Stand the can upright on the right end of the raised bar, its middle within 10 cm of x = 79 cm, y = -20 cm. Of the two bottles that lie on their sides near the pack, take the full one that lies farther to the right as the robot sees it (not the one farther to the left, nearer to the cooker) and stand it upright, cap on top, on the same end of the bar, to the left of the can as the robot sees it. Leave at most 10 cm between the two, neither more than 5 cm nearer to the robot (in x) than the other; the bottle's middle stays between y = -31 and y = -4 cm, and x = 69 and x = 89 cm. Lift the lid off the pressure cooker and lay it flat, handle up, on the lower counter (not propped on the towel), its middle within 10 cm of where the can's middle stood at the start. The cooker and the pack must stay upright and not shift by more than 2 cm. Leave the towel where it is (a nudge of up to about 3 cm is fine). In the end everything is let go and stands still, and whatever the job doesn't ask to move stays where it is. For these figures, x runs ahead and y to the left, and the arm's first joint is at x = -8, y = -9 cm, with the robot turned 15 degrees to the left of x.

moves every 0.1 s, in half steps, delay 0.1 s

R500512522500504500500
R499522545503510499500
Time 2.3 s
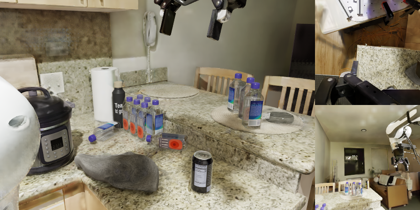C518 R510508348478597486430495572088e436443280

R499540579503518499500
R495554605505524498500
R493570631505530498500
R492580645505534498500
R492584656505536498500
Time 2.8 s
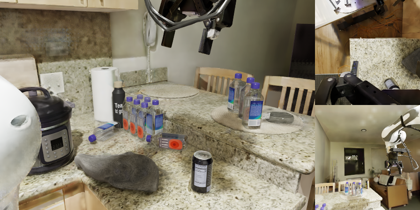C518 R510516364479597491439494579088e440441286

R493586659505538498500
R494586661505540498500
R497584660505540498500
R498580663507540498500
R500576663506540500500
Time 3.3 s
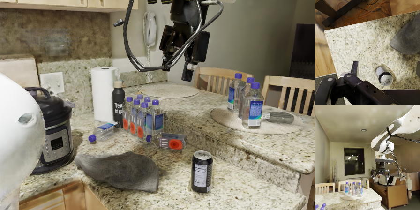C518 R508532392480598499458492590088e449439301

R501576666506540500500
R500578668506540500500
R501578670507538498500
R499580670507538498500
R500580672506540500500
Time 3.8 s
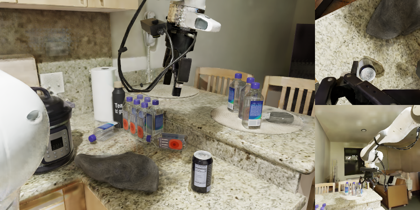C518 R508547421483598508479488597088e458442320

R500580672506540500500
R502580673506540500500
R502582675506540500500
R500584672506538500500
R502584669507536498500
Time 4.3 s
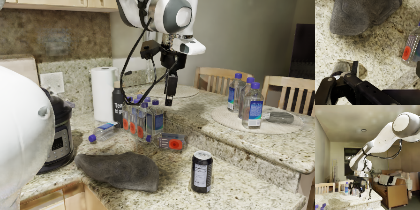C518 R507563450488598515502485599088e466451341

R504588659507530498500
R507592651505526498500
R512594634503520499500
R514594622501514498500
R515584603501508496500
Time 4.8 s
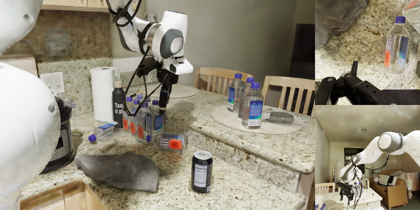C518 R505579475490597520518482597088e470467360

R515574588501506496500
R515554566
R512536550
R513518533
R509506521
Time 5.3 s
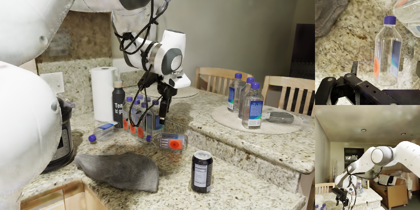C518 R506592487490597521520481596088e473482370

R508498512
R506496507
R506498502
hold
hold
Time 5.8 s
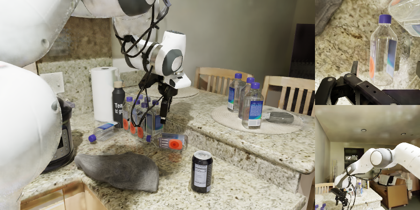C518 R507592489491597522520480596088e473484371

hold
hold
hold
hold
hold
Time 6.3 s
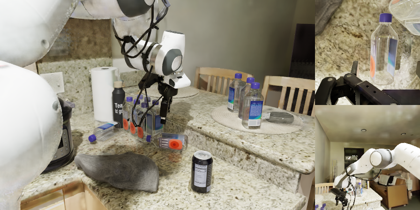C518 R507592489492597521521481596088e473485372

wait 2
R498516506
R499534513
R499564523500502500500
R500586532502504501500
R501604541503506499500
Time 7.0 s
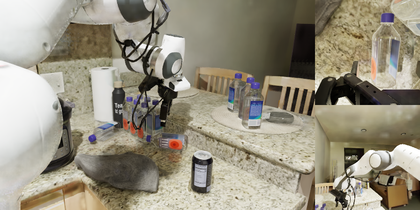C518 R507597489491598520521482596088e473488373

R502612548505506498500
R503608551506504496500
R505600552508504497500
R508580546508502497500
R509562542508502497500
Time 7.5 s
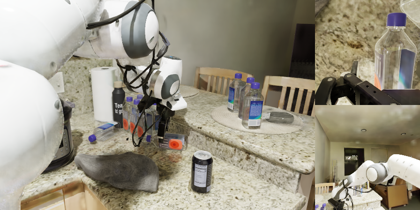C518 R505616494491598519523484596088e473504378

R507542531507502498500
R505534519
R507518516505502498460
R505506515505502498460
R506500513503502499460
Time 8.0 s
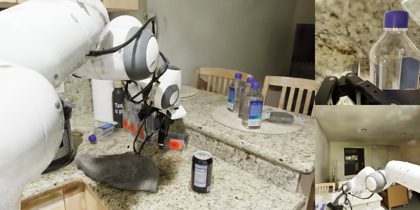C518 R506624497492598520523482596080e473514380

R504498510503502499460
R504502506503502499460
R505502504503500499460
R501488496503500499460
R498474488503500499460
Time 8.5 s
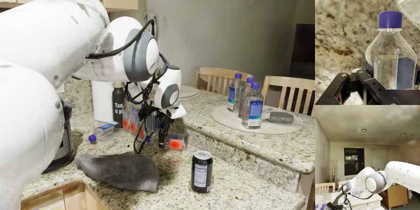C518 R506623498492597521524481595064e473515380

R495444474
R493414458
R494374446
R494342435
R493336431
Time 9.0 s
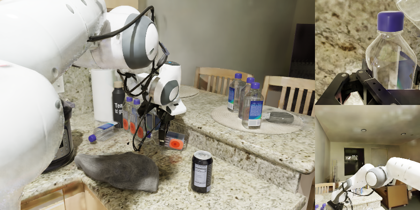C518 R506617496494597521524481595064e473507379

R493344426
R489376431
R488406437
R488438450
R487460463
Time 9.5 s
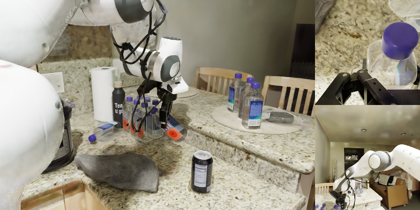C518 R507596489495598522525480595062e471487373

R488470471500496504490
R488472480503496503490
R490468483503496503490
R491466486503496503490
R492466488505496504490
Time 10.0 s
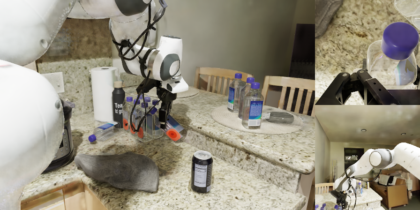C518 R507596486494598520525482595062e471484371

R493474491
R494486493
R494498498
R495506502
R498508506
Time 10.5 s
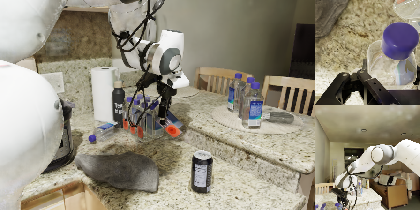C518 R506591484492597521523481595062e471479369

R502506507
R503504508
R505502509
R503502508
R503504508
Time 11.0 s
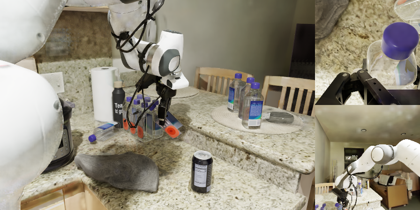C518 R505592484492597522524480595062e471479369

R502504507
R502504507
R519486497501504503490
R536468486503508503490
R562448469507516509490
R577430451509522514490
R592422435513530520490
R600420421516536526490
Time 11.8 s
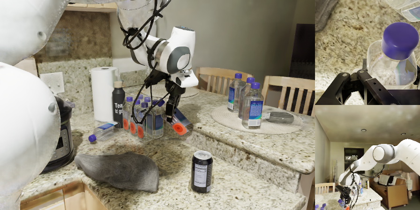C518 R515586483490596527533477592062e475477366

R600430415518542531490
R598442416519546533490
R593452418519550533490
R590460424521550534490
R589462428521552534490
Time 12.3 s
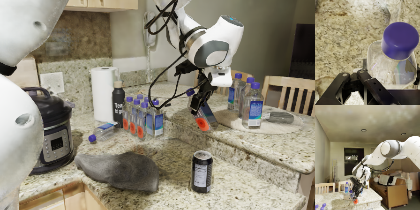C518 R539575471482588545563475574062e485471355

R589460432522552537490
R593460434522552537490
R592458435522550537490
R592458437522550537490
R588456440522548537490
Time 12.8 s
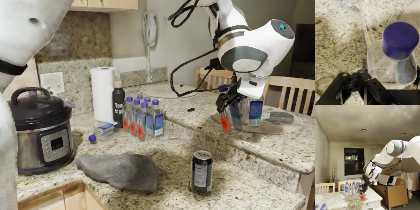C518 R562570460484575564588482543062e494470347

R586464450520544536490
R586472461518538535490
R587488481515530532490
R590502501513522527490
R583520518509514521490
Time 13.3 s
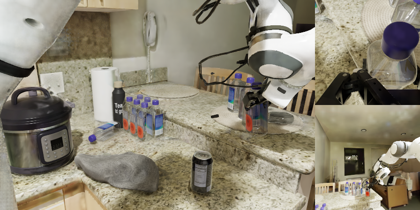C518 R583566449492565576598493516062e500471341

R574532529507506516490
R554538532504502512490
R540540529503500510490
R521534523501498509490
R507528516501498509490
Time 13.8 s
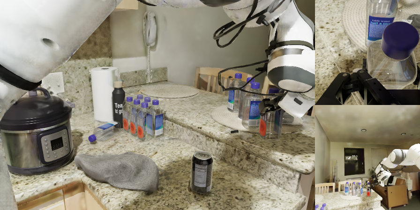C518 R595572451494562578599496510062e508482343

R497518512499496508490
R493514508499496508490
R490514504496498509490
R488514502496498509490
R488514502496498509490
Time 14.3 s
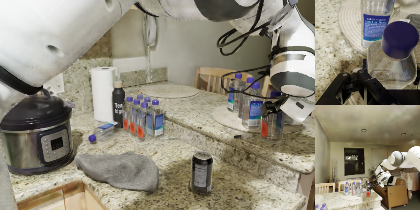C518 R597573453494561579599496510062e510486344

R487514501496496509490
R487514501497496507490
R487514501497496507490
R489514500496498505490
R492514499
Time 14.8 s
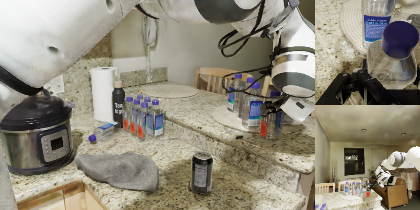C518 R597574453492560579599499511062e510487344

R493514497
R493512497
R493512497
R493512497
R493512495
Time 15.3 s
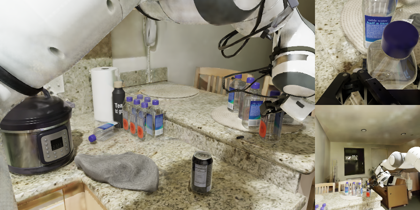C518 R596574454491561579599500511062e510487344

R495512496
R495512496
R495512496
R495512496
R495512496
R495508496497500501527
R495504496497500501527
R495504496497500501527
R499496497500500500519
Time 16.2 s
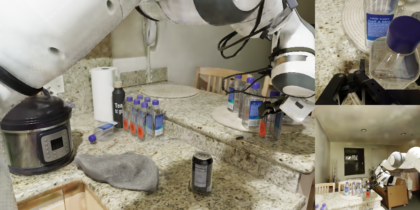C518 R595575453490562578599501512074e510487344

R505484498503500499510
R510476497
R512466481
R515458467
R513448445
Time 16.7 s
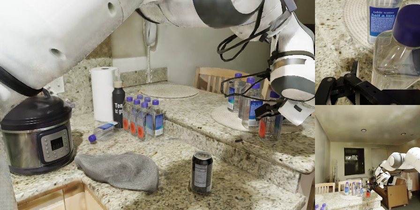C518 R595577453489563577599502512089e510487344

R507442428
R484444410501500496500
R464448400
R427460402500496496500
R398470406499494497500
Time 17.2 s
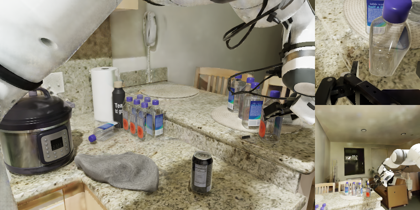C518 R596573441490564576599502512089e508480339

R364486414497494497500
R343498418496494494500
R332506420494494493500
R329512421493496491500
R333516423494496489500
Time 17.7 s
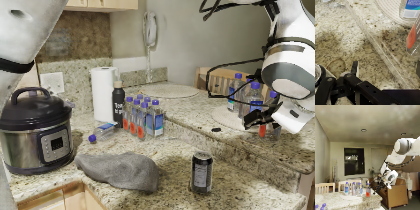C518 R573576427484566573598504517089e499465333

R340520421494498489500
R356526424494498489500
R372530426494500487500
R403528436496500488500
R425526445496502488500
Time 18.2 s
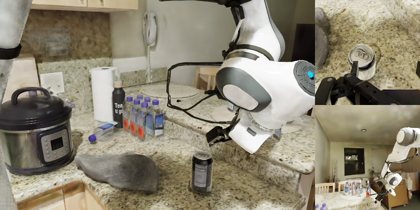C518 R545585415481569570598505521089e488455329

R453516460498502488500
R472508472501502487500
R489496485501502487500
R499490491501504487500
R505484498500504489500
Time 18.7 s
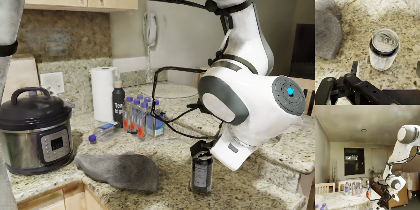C518 R536590409481570569598505522089e485453328

R507482498500504489500
R506482500500502489500
R507484498500502489500
R504486500501502492500
R501490498500502494500
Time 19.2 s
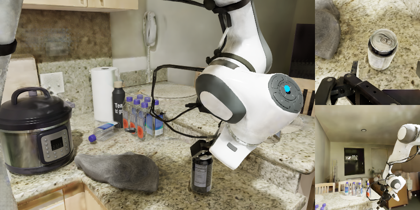C518 R537589409484571569598502521089e484452328

R501494496
hold
hold
hold
R504502501
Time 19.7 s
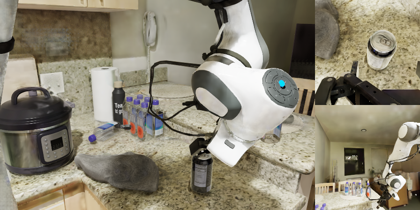C518 R537588409486571569598500520089e483451327

hold
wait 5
R499516513
R497528525
R496548543
R495564556
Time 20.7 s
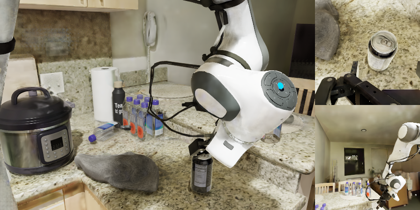C518 R536589410486571569598500520089e484452328

R495578567
R495588573
R498586570
R499580566
R504566555
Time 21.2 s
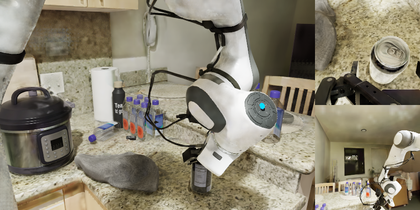C518 R533601420485570570598501520089e491459335

R506554545
R506540533
R508528523
R507520516497500497460
R506514511497500497460
